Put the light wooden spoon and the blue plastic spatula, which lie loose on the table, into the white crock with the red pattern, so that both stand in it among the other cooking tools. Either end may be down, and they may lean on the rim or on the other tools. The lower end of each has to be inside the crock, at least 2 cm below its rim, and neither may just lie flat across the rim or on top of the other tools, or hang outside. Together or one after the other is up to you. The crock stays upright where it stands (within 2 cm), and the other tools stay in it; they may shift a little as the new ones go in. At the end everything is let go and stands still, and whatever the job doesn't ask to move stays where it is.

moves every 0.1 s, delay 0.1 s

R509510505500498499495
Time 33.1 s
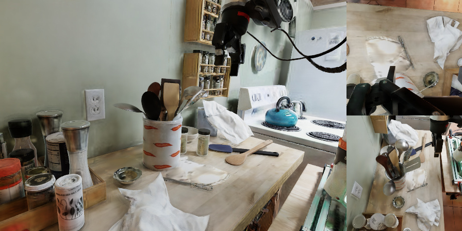C514 R536503384488596474433473431088e655423356

R517520510501497499495
R532536519503486495488
R544547527505476492491
R548552530507467488487
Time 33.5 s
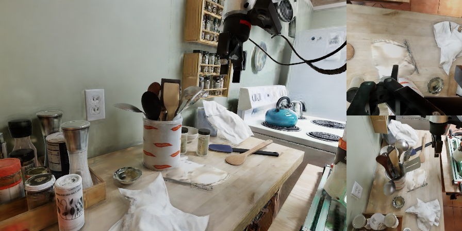C514 R542509387493596474438476426077e654423356

R549553529507462486493
R547552528507459484488
R546550527506458483492
R544550527506457482488
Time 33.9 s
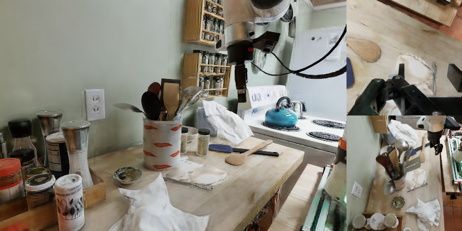C514 R556526396515598484466490406062e650422359

R542550527507457483493
R538552529507456483488
R534553531507456484492
R528555534507456484493
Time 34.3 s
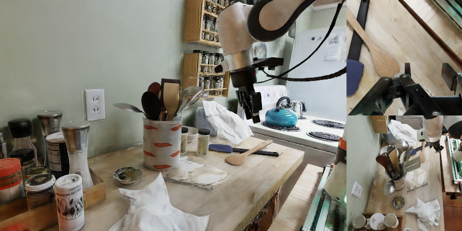C514 R570541405537593502508499400047e642420364

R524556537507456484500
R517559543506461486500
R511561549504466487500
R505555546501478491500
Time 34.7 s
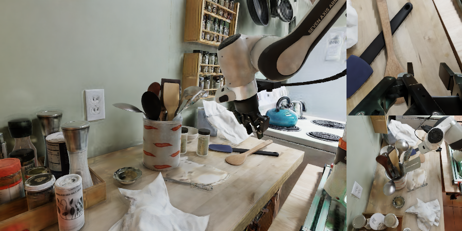C514 R578557417545585528548503413043e631419369

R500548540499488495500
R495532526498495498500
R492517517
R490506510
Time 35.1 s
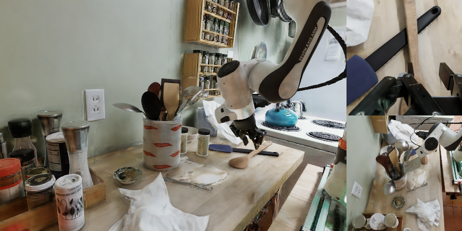C514 R581571426547582534561499421043e618421379

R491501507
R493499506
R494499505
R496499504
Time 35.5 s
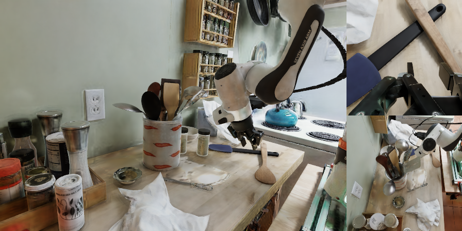C514 R580572428546582534561498421043e616422381

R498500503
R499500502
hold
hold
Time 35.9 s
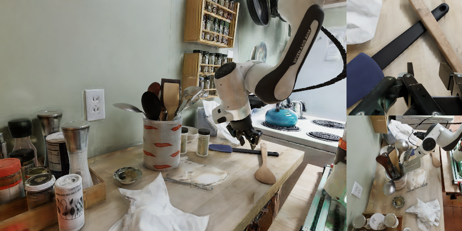C514 R579571429546582535561500421043e616422381

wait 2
R501493489502497498500
R502485479503493496500
R508487459506482490500
R516490442510473485500
R522500443511474486500
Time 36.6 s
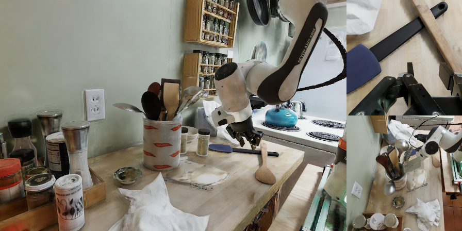C514 R578571423546579540568498427043e615422379

R524508454510479489500
R519506476507488493500
R514503492504494495500
R509499500503498496500
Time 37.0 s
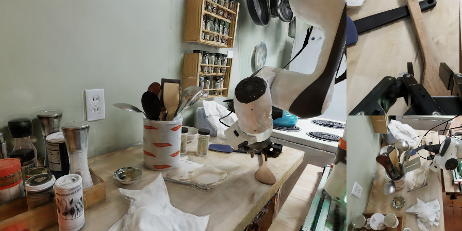C514 R582574408542572555582496443043e613422375

R506496502503499497500
R505495502503500498500
R505494502503500498500
R503495501
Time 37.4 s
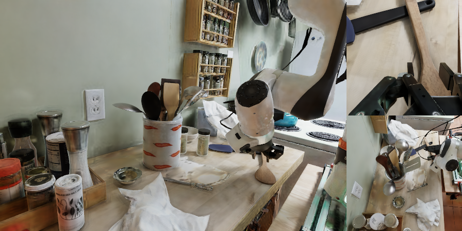C514 R583574408543571556582495443043e612422375

R502496500
R500497499
R500498499
hold
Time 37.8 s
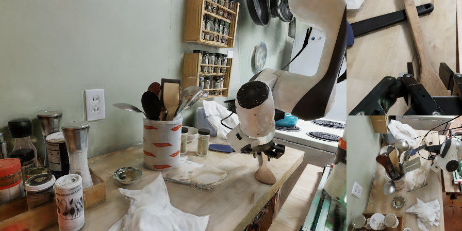C514 R584573408544569557582495443043e612422375

hold
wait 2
R509509507500499500500
R518520514500498500500
R522526518
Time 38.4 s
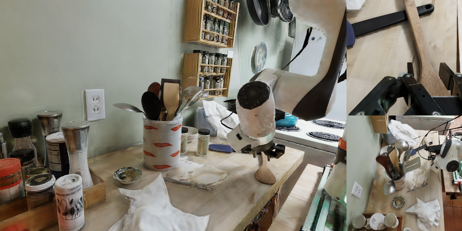C514 R584573409543568559583496444043e611422375

R524532517
R517531509496501500500
R511528502495502500500
R506524498495501500500
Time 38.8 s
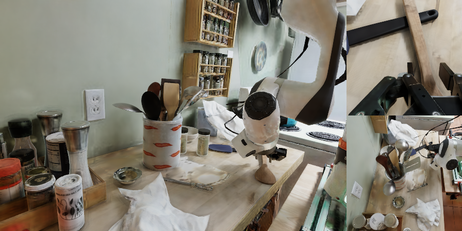C514 R589578415542567561584496446043e607424379

R502521497496501501500
R500519497496501501500
R500518497496501501500
R500516498496501501460
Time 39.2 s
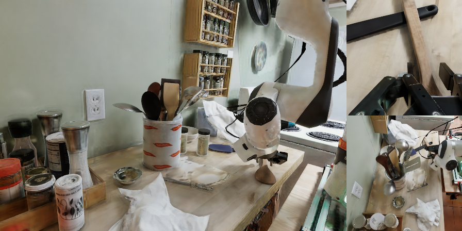C514 R590581415543567561584496446043e604425381

R500515498496501501460
R500513498496501501462
R501512498496501501472
R501511498496501501481
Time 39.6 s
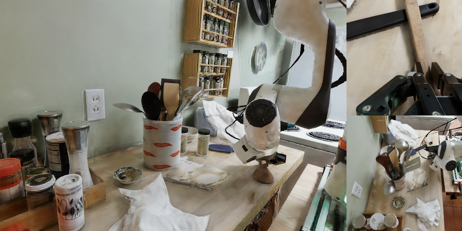C514 R590582415542567561584496446020e603426382

R501511498496501501481
R501511498496501500481
R501511497496501500490
R501510497496501500490
R501511497496501500490
R501511497496501500490
R501511497496501500490
R501511497496501500490
R501511497496501500490
R490495495496501500490
R479480493496501500490
R468456490497505503490
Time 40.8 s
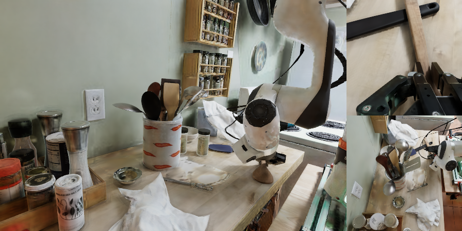C514 R589582414543567560584496445020e604425381

R462434488499508506490
R464417490504515513490
R469409491507521518490
R477411493508527523490
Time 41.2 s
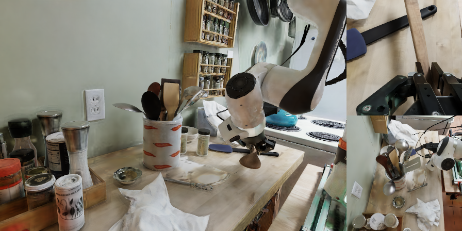C514 R577566411545571555575503434019e616421373

R483417494509531526490
R487423495509534527490
R488427495509536528490
R488430496509537528490
